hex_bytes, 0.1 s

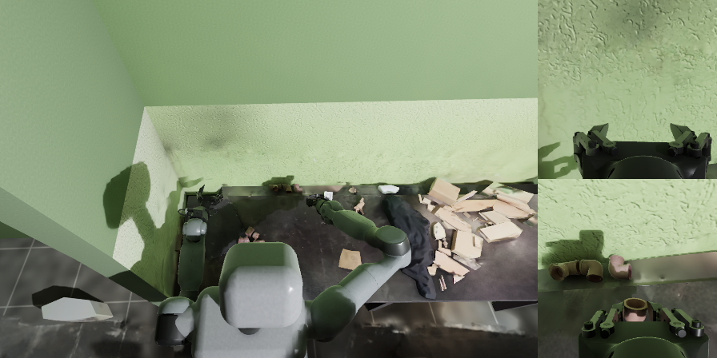R 234 1400 734, -20 78 60, 98 21 6, 34. L -279 1259 735, 11 28 95, 99 1 -12, 89. Camera 1479, 0 85 53, 100 -1 0

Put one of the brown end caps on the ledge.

8B893885A78884D896BE4800800800800800800000
